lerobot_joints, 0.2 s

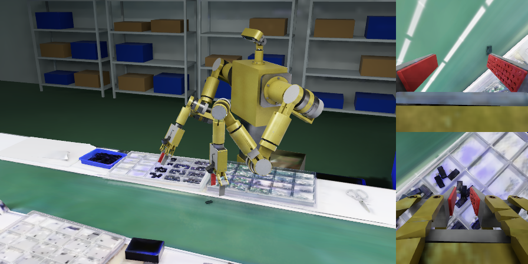R joints -61 111 -158 84 -6 -99 -121, 527 -32 69, 49 8 -87, 16 -99 0, 26. L joints -121 -83 108 -117 -26 143 -33, 408 429 113, 0 -1 -100, -1 -100 1, 83. Camera 958 1672 870, -33 -88 -34, -94 35 0
{"right_j1.pos": -60.5, "right_j2.pos": 110.5, "right_j3.pos": -157.6, "right_j4.pos": 84.1, "right_j5.pos": -6.2, "right_j6.pos": -98.8, "right_j7.pos": -120.9, "right_grip.pos": 31, "left_j1.pos": -121.1, "left_j2.pos": -83.2, "left_j3.pos": 107.9, "left_j4.pos": -117.1, "left_j5.pos": -25.9, "left_j6.pos": 142.7, "left_j7.pos": -33.2, "left_grip.pos": 100}

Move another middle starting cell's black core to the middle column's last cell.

{"right_j1.pos": -61.3, "right_j2.pos": 110.6, "right_j3.pos": -158.2, "right_j4.pos": 84.5, "right_j5.pos": -7.2, "right_j6.pos": -100.8, "right_j7.pos": -117.5, "right_grip.pos": 33, "left_j1.pos": -121.1, "left_j2.pos": -83.2, "left_j3.pos": 107.9, "left_j4.pos": -117.1, "left_j5.pos": -25.9, "left_j6.pos": 142.7, "left_j7.pos": -33.2, "left_grip.pos": 100}
